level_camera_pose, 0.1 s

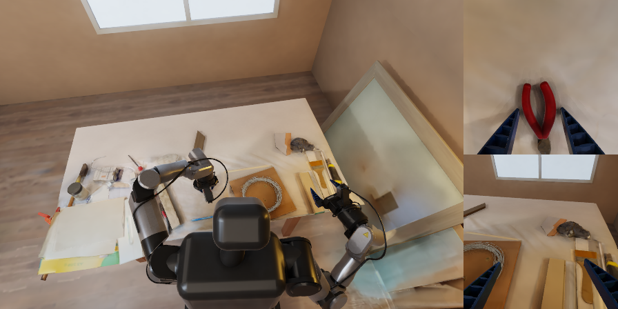R 393 988 503, -37 27 89, 92 -3 39, 101. L -152 1163 577, 0 100 0, -95 0 -30, 48. Camera 1177, -1 82 57, 100 2 0
R598747376463527589592497539101 L462791394500600500405500470048

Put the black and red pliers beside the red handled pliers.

L462789394500600500404500470048
